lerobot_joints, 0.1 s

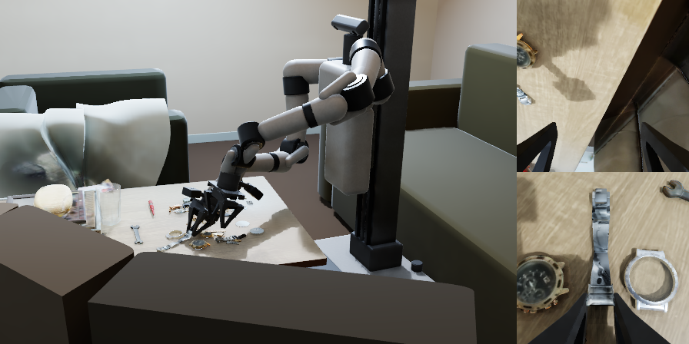R joints 5 -9 -28 -99 -11 56 -1, 531 59 22, 65 29 -70, 42 -91 1, 21. L joints -68 51 -73 -83 -56 -38 -41, 504 237 132, 31 4 -95, -16 99 -1, 69. Camera 943 1685 819, -34 -88 -34, -93 36 0
{"right_j1.pos": 5.0, "right_j2.pos": -9.3, "right_j3.pos": -28.0, "right_j4.pos": -98.8, "right_j5.pos": -11.4, "right_j6.pos": 56.2, "right_j7.pos": -0.8, "right_grip.pos": 24, "left_j1.pos": -67.5, "left_j2.pos": 50.7, "left_j3.pos": -72.7, "left_j4.pos": -83.4, "left_j5.pos": -56.3, "left_j6.pos": -37.8, "left_j7.pos": -41.0, "left_grip.pos": 77}

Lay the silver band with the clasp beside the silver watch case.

{"right_j1.pos": 5.1, "right_j2.pos": -8.4, "right_j3.pos": -28.0, "right_j4.pos": -99.5, "right_j5.pos": -11.0, "right_j6.pos": 55.7, "right_j7.pos": -1.8, "right_grip.pos": 6, "left_j1.pos": -67.5, "left_j2.pos": 50.7, "left_j3.pos": -72.7, "left_j4.pos": -83.4, "left_j5.pos": -56.3, "left_j6.pos": -37.8, "left_j7.pos": -41.0, "left_grip.pos": 78}
